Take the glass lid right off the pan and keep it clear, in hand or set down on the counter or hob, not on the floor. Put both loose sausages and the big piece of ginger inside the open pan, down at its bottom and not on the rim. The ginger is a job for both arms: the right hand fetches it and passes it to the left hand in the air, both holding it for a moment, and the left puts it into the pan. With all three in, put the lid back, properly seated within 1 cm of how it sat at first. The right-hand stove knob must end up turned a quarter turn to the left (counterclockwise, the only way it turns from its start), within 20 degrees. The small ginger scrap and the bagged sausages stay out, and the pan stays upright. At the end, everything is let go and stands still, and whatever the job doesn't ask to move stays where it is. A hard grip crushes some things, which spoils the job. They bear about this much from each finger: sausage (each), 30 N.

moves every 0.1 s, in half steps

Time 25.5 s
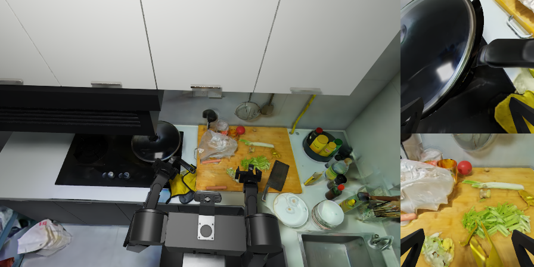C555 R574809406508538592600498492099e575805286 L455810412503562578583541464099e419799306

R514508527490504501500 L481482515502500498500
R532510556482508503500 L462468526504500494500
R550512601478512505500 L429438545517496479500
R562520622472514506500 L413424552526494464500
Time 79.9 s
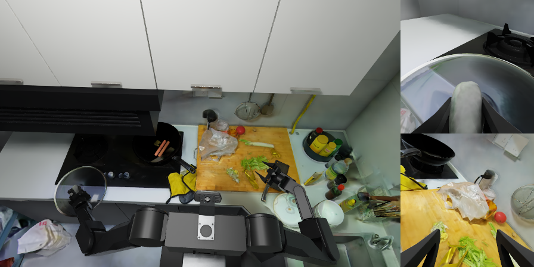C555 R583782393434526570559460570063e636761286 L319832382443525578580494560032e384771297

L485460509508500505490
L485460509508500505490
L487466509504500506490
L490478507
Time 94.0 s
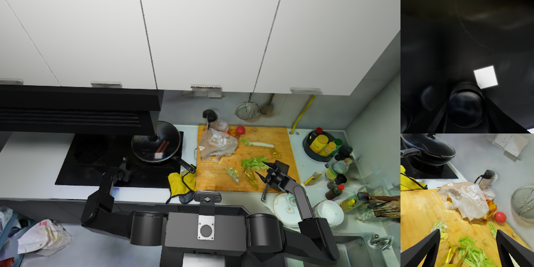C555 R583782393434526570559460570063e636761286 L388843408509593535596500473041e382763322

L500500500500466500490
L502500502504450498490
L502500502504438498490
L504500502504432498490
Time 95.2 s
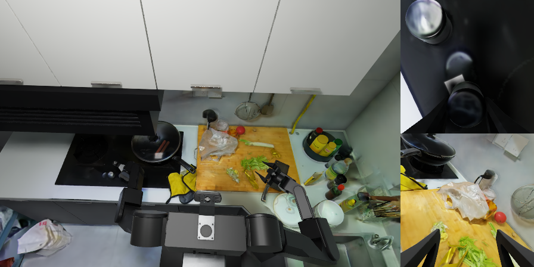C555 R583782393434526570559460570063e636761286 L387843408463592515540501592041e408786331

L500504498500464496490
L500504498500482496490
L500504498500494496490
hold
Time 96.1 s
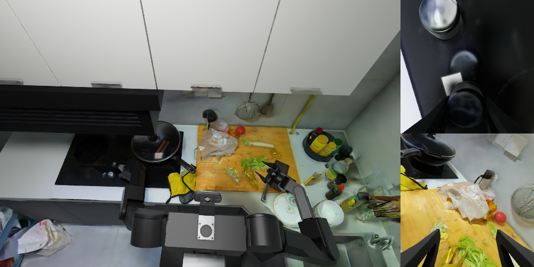C555 R583782393434526570559460570063e636761286 L387843408463592511530500596041e411787334

hold
hold
L498502498500500500520
L498502498500500500520
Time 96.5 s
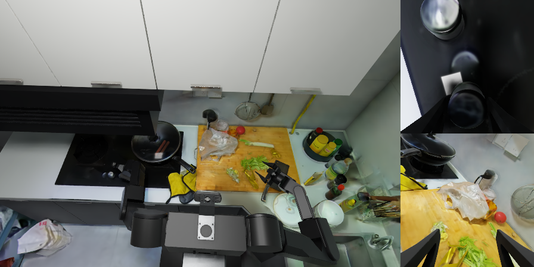C555 R583782393434526570559460570063e636761286 L386843407463592511529500596052e411787334

L502500500500500500514
L504498504
L504498504
L504498502
hold
L500468502500508500500
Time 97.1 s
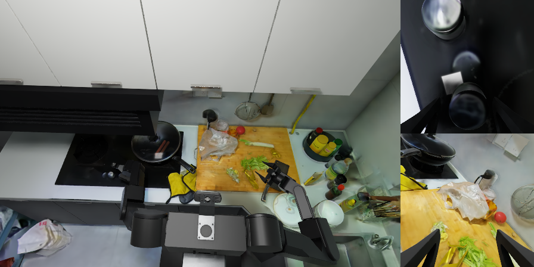C555 R583782393434526570559460570063e636761286 L388843407466593510529500596059e410786333

L500438502500516500500
L484412495504534508500
L477410477505546510500
L486434469502542508500
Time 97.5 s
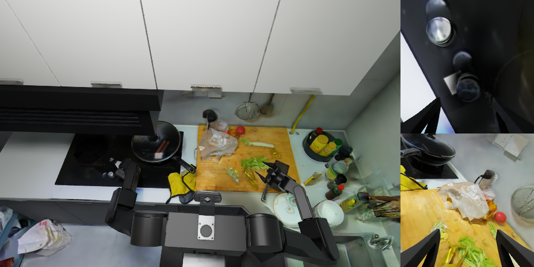C555 R583782393434526570559460570063e636761286 L386828406469593519550499587059e399780327

L496454474502534506500
L505478488500518502500
L501496490
L498500496
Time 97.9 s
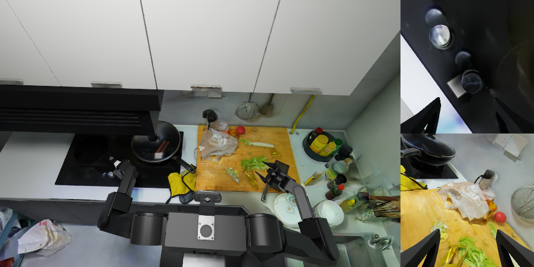C555 R583782393434526570559460570063e636761286 L387824404470593523559499580059e393777322

L496500496
L496500496
L494500496
L494500496
L496500498
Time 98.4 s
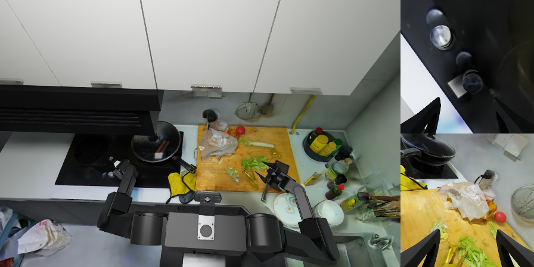C555 R583782393434526570559460570063e636761286 L387824404470592523560499580059e393777322

hold
hold
hold
hold
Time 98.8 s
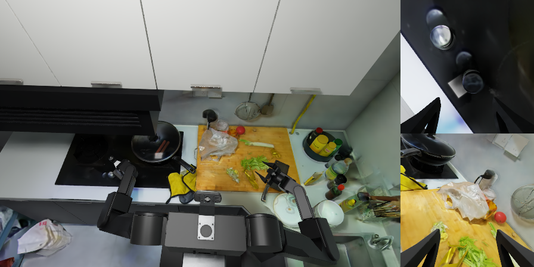C555 R583782393434526570559460570063e636761286 L387824404470592523560499580059e393777322

hold
hold
hold
hold
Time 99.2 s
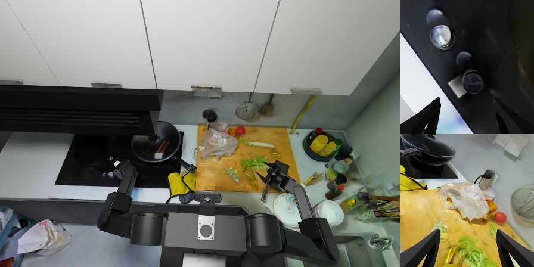C555 R583782393434526570559460570063e636761286 L387824404470592523560499580059e393777322

hold
hold
hold
hold
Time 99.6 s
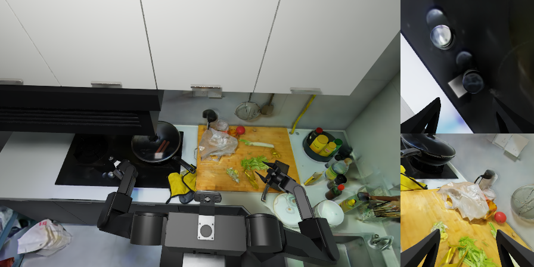C555 R583782393434526570559460570063e636761286 L387824404470593523560499580059e393777322

done
